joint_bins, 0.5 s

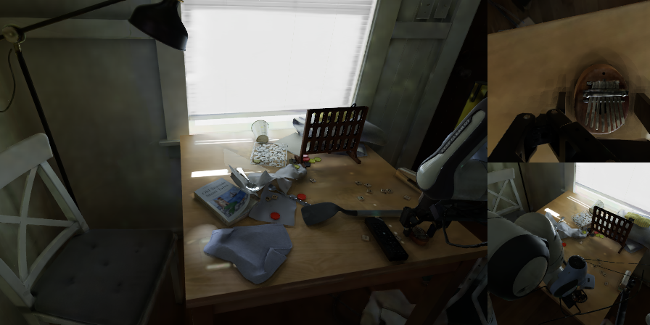R joints -23 16 -10 -154 16 171 -2, 323 -235 13, 1 0 -100, 72 70 1, 71. Camera 282 607 646, 58 -62 -53, -72 -70 3

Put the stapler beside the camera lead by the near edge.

150 95 98 123 96 100 147 205
